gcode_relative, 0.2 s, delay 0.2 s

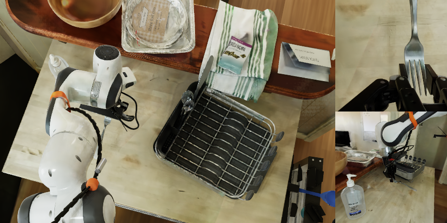R 566 190 146, -27 4 -96, 8 100 2, 24. Camera 221 -96 1518, 28 6 -96, 22 -98 0

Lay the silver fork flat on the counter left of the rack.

G91 G1 X-4.7 Y19.9 Z-13.7 A0.1 B0.8 C0.0 S0.0
